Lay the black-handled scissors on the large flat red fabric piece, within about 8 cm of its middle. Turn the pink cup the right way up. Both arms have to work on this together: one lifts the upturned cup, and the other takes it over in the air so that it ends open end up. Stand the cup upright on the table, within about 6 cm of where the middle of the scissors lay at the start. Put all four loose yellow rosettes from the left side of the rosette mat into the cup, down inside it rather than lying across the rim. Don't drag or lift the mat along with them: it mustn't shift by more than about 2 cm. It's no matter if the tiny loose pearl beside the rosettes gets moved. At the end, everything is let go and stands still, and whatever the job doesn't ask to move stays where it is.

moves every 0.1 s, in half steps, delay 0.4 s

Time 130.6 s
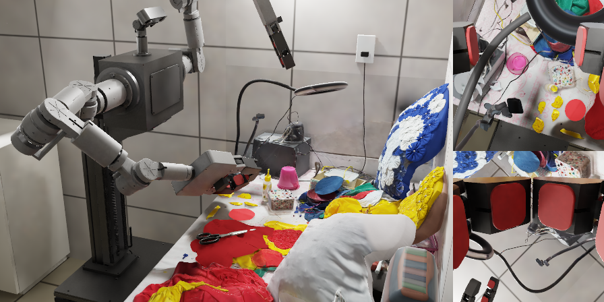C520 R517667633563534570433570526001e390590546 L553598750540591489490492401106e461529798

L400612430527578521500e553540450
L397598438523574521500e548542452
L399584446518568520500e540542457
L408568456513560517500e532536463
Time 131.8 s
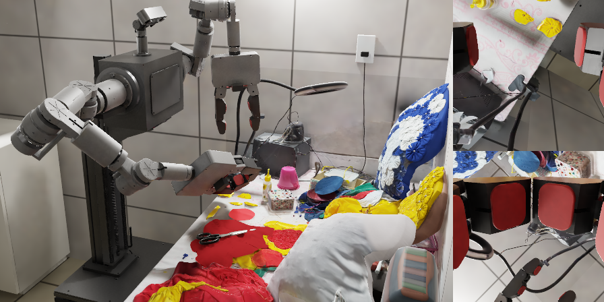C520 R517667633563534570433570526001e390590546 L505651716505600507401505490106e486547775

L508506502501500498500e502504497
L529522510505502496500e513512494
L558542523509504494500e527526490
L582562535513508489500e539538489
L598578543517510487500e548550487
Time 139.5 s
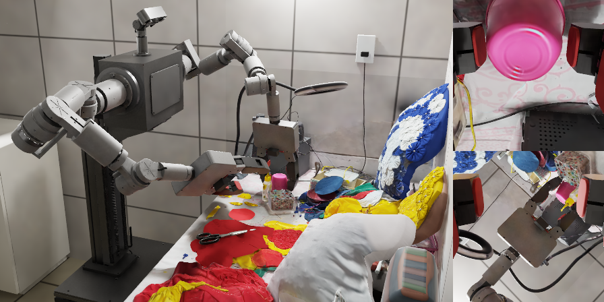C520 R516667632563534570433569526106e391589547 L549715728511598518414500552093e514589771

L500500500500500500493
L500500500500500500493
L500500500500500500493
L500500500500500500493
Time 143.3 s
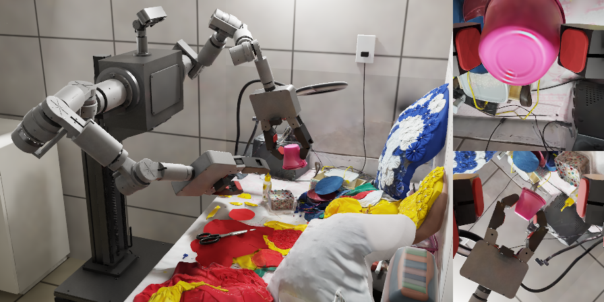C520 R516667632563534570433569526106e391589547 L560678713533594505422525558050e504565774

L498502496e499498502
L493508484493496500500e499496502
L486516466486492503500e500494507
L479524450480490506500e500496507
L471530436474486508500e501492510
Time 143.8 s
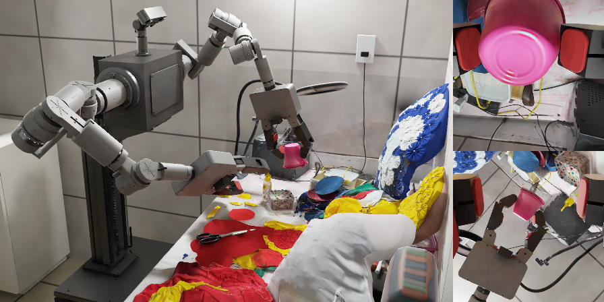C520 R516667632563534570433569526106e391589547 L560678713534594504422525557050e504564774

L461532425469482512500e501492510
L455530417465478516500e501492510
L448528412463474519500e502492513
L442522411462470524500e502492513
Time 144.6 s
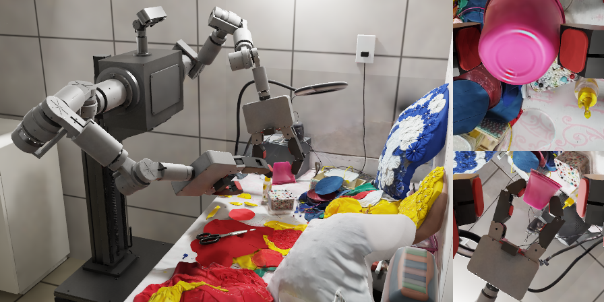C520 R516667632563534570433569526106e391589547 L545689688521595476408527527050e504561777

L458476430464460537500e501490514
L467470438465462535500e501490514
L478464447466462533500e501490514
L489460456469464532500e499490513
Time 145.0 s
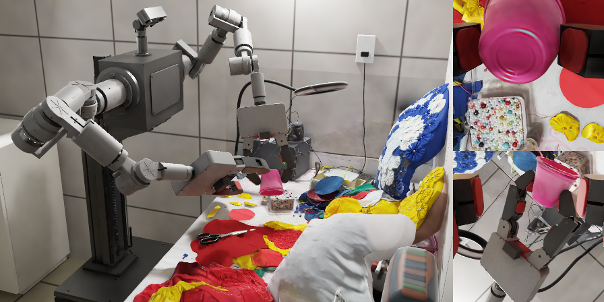C520 R516667632563534570433569526106e391589547 L533689670510588454400508495050e504559780

L496460465474470528500e500492512
L502462473477474526500e501494510
L504468481482478522500e499496509
L506476487486482515500e499496506
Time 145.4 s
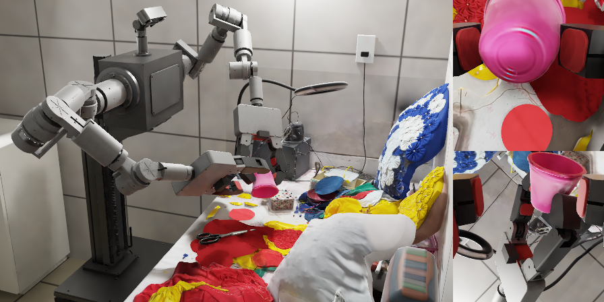C520 R516667632563534570433569526106e391589547 L526683658504576435407478469050e504558783

L504486493493490508500e500498504
L502494497e504502505
hold
hold
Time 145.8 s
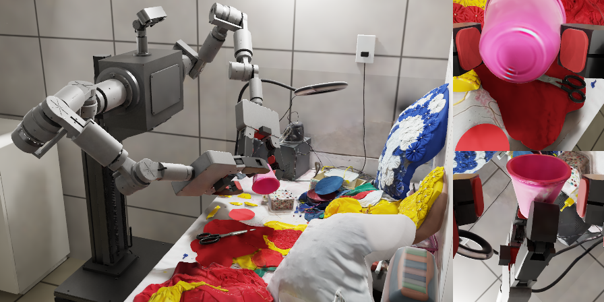C520 R516667632563534570433569526106e391589547 L527676652505566425419458458050e504556785

hold
hold
R521506520e521508501
R560520567499500497500e564532502
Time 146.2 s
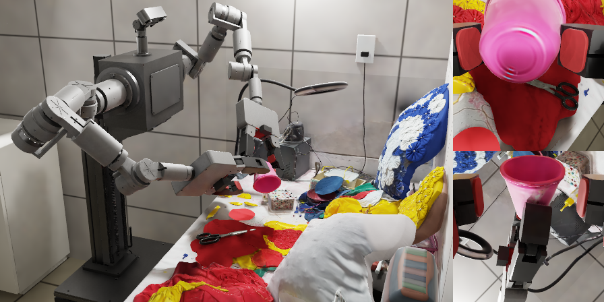C520 R516667632563534570433569526106e392589547 L527674652505565424422455456050e504556785

R576536607e594554507
R550536598502498504500e575550511
R518520548e534526506
R503506511
hold
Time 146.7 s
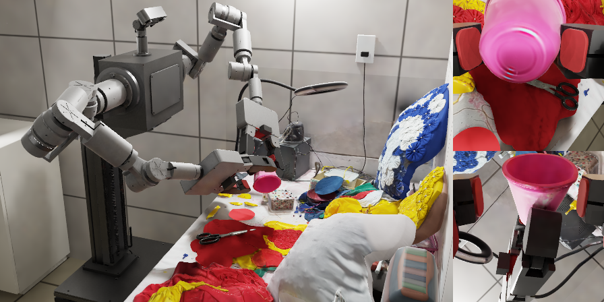C520 R524669641563533570434571526106e398592547 L527674652505565424422455456050e504556785

hold
hold
R500500500500500500495
R500500500500500500495
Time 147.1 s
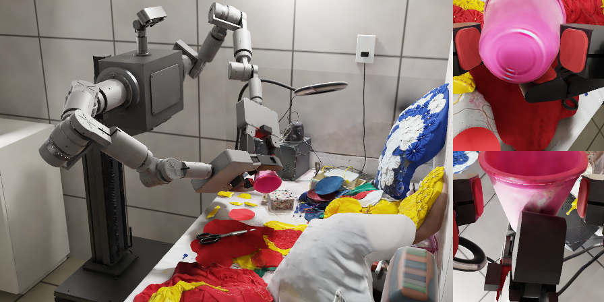C520 R529672651562533571433569526106e407598548 L527674652506565424422455456050e504556785

R500500500500500500495
R500500500500500500495
R500500500500500500495
R500500500500500500495
R500500500500500500495
R500500500500500500495
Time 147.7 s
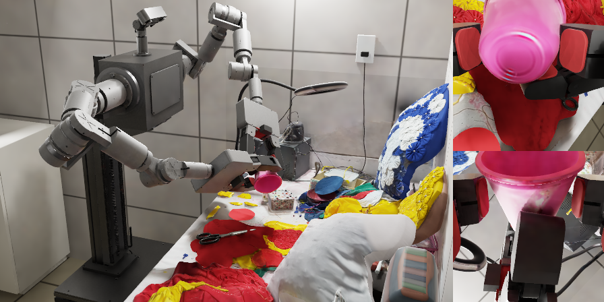C520 R528672651562534571433569526095e407598548 L527674652506564424422455456049e504556785

R500500500500500500495
R501502498500500500495
R500500500500500500495
R500500500500500500495
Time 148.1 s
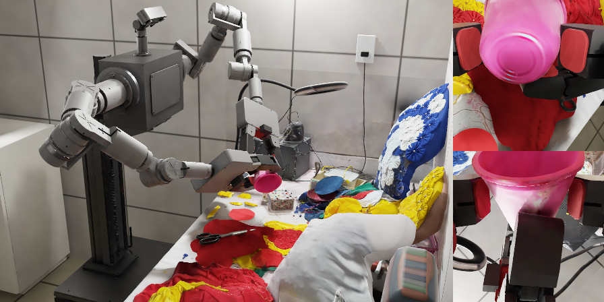C520 R528672651562533571433569525079e407598548 L527674651505564423422454456049e504556785

R500500500500500500495
R499500502500500500495
R500500500500500500495
R501500498500500500495
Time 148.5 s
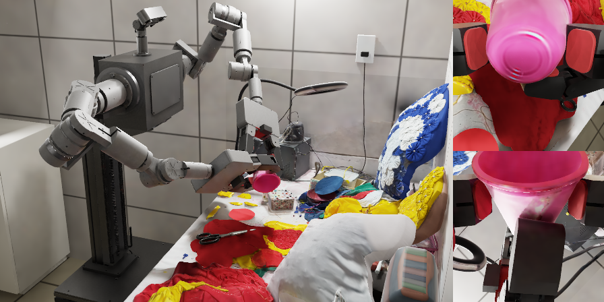C520 R529672651562534571433570525071e407598548 L527674651505564423422454456049e504556785

R500500500500500500495
R500500500500500500508
hold
hold
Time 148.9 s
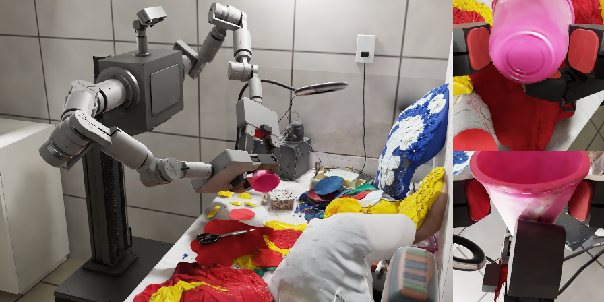C520 R528672651562533571433570525063e407598548 L527674651505564423422454457049e504556785

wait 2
L502500501500500500540
L500500500500500500540
L500500500500500500540
R500500500500500500495 L498498499499500502522
R500500500500500500495 L502500501500500500513
R500500500500500500495
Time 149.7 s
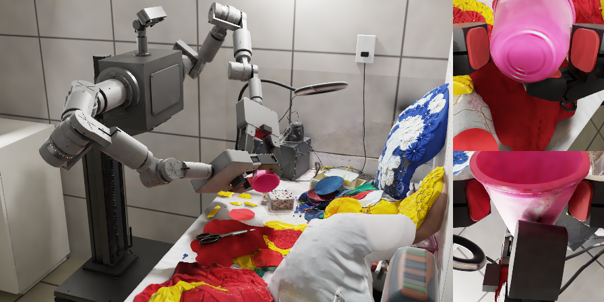C520 R529673651562534571433569525061e407598548 L527674651505564423422455457088e504556785

R500500500500500500508
hold
hold
hold
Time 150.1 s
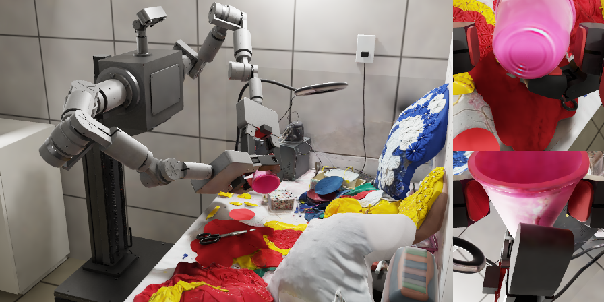C520 R529673651562534571433569525060e407598548 L527674652505564424422455457106e504555787

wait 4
L501482522e502488527
L502444567e498458581
L496414596e490442618
L490428578e484456600
L494466534e491480546
L500492507
hold
hold
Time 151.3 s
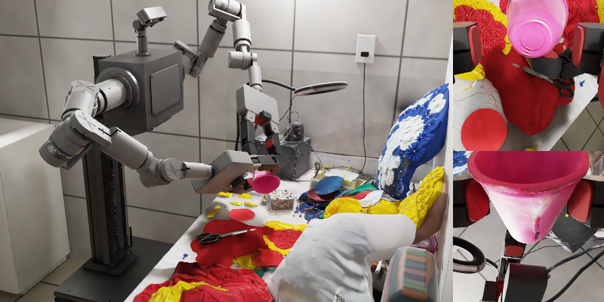C520 R529673651562534571433569525060e407598548 L527661667506564424422455456106e503548800

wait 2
L497506505502500504500e505504503
L489524519508496510500e503504502
L479544539519490519500e501502498
L473556556527486521500e500500496
L465562573532484524500e500500496
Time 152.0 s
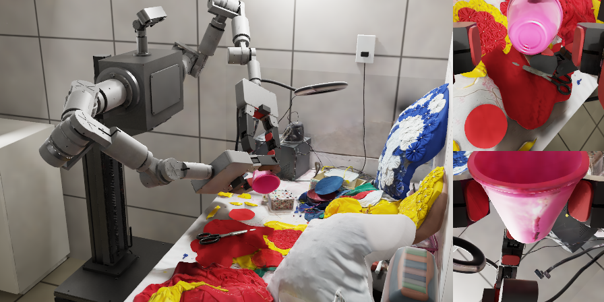C520 R529673651562534571433569525060e407598548 L526661668506565424422455456106e502546805

L464556583535482523500e501502494
L459548587535482523500e501502494
L462538582533484520500e500502493
L469524567526486516500e501502494
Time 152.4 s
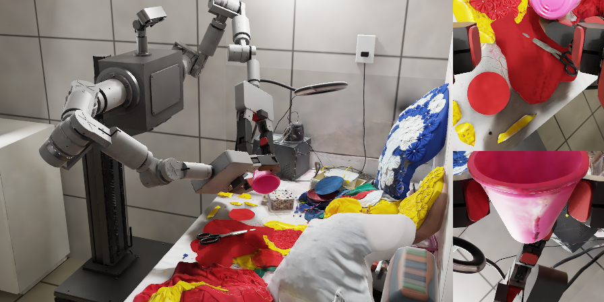C520 R529673651562534571433569525060e407598548 L522670678502576435432453444106e503547805

L479512543515492509500e499500497
L491504518507498504500e500500500
hold
hold
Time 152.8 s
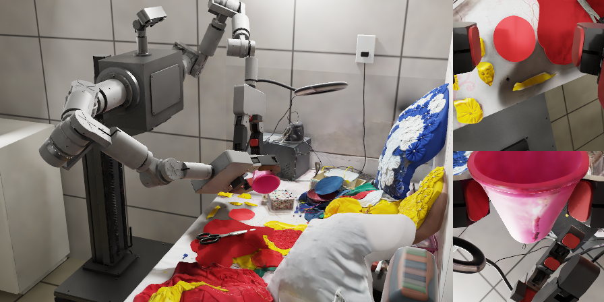C520 R529673651562534571433569525060e407598548 L514679695496589454447460425106e503547804

hold
hold
L499504502e500502496
L499516506508498502500e506508483
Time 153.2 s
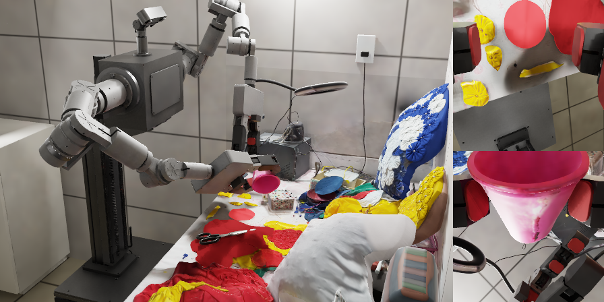C520 R529673651562534571433569525060e407598548 L513680699495591459450462422106e503548802

L498528515517494506500e511520462
L495540527525492508500e515530448
L489546538531492507500e515540437
L484546542534492509500e514546431
L481542547534492509500e513554428
L476536551534490509500e508556432
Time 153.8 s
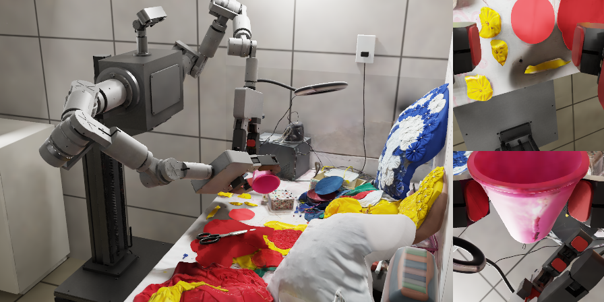C520 R529673651562534571433569525060e407598548 L512684701493594466453467418106e504550798

L473530549533490508500e503554437
L475522541529492506500e501550444
L479514534523494505500e500540458
L487508522512496503500e499522478
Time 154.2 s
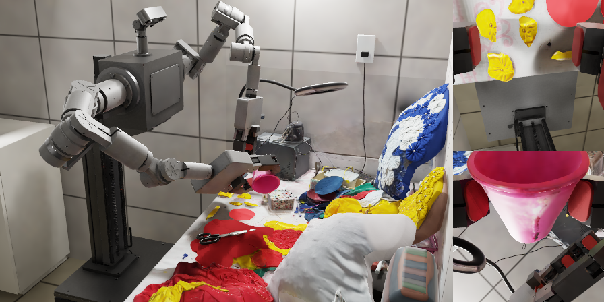C520 R529673651562534571433569525060e407598548 L509692709488599489460485409106e507559784

L494502510e500508493
hold
hold
hold
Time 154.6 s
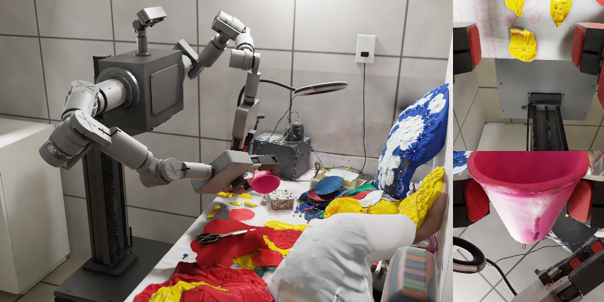C520 R529673651562534571433569525060e407598548 L504696717485599506465501406106e507568774

hold
R490506508504500505500e498504499
R463524531517500518500e503512499
R423548558535502535500e506522501
R389564580550504553500e509534501
R364564591564508569500e510546503
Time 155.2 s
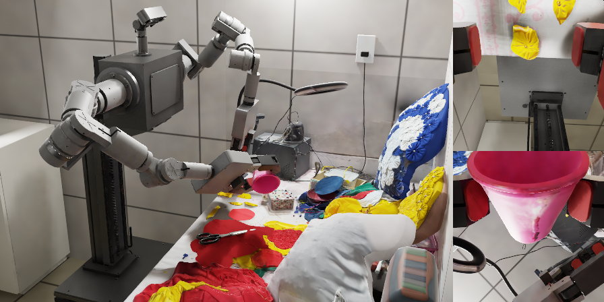C520 R528673651562534571432569526060e407599548 L504697717484599507466501406106e507569774

R349556591572512581500e509556505
R344546584580518592500e506564506
R349536568582524601500e502570508
R360534546581532605500e496572511
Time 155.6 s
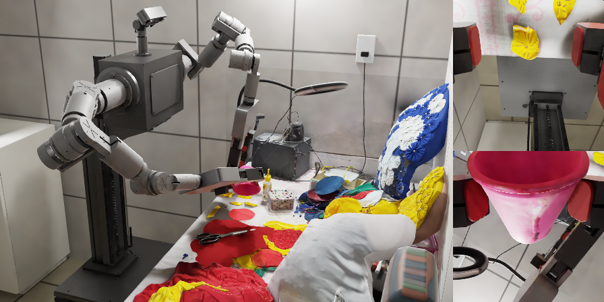C520 R510683664554530579417536543060e408604548 L504697717484599507466501406106e507569774

R373536521578538608500e490574513
R383546500572542609500e483572516
R391556483565544605500e479568515
R392566470555546599500e474564517
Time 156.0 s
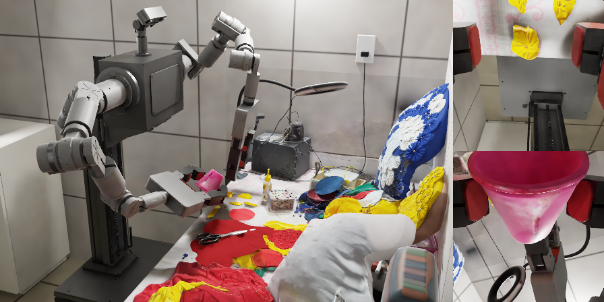C520 R475693681551515584438439549060e408619550 L504697717484599507466501406106e507569774

R394570462544544590500e472554516
R400568461533538576500e473544514
R412558463524532561500e474536512
R429544471517524545500e480526509
